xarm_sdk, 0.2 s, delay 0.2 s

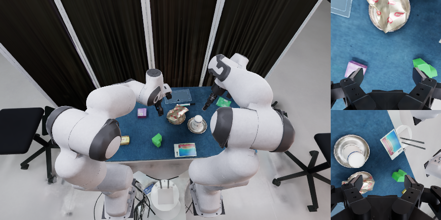R 396 -273 265, -30 44 -85, -75 45 49, 74. L 433 19 196, 2 0 -100, -92 -39 -2, 85. Camera -180 -20 1102, 56 -1 -83, -4 -100 -1
right.set_servo_cartesian([396.0, -272.8, 265.3, 149.9, 11.1, -127.2])
right.set_gripper_position(739)
left.set_servo_cartesian([432.7, 19.4, 195.5, -178.6, -0.3, -66.8])
left.set_gripper_position(849)

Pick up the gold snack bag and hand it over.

right.set_servo_cartesian([417.0, -278.2, 254.3, 140.1, 10.0, -137.7])
right.set_gripper_position(740)
left.set_servo_cartesian([458.4, -34.2, 151.8, -179.3, -0.2, -60.5])
